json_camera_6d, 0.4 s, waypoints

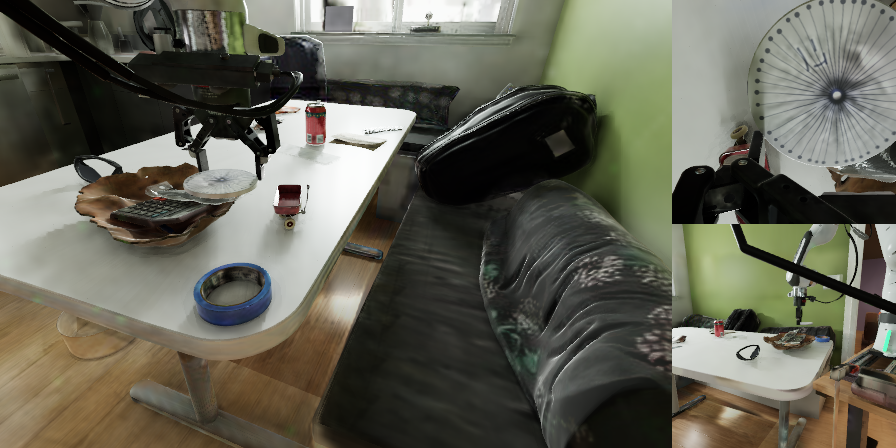R -162 -74 512, -4 87 50, -99 -9 8, 88. Camera 307, 3 -87 -50
{"arm": {"position": [-0.162, -0.074, 0.512], "rotation": [-0.119, 0.489, -0.864, -0.992, -0.092, 0.084], "gripper": 0.088}}

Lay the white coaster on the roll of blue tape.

{"arm": {"position": [-0.141, -0.019, 0.434], "rotation": [-0.006, 0.519, -0.855, -1.000, -0.024, -0.008], "gripper": 0.078}}
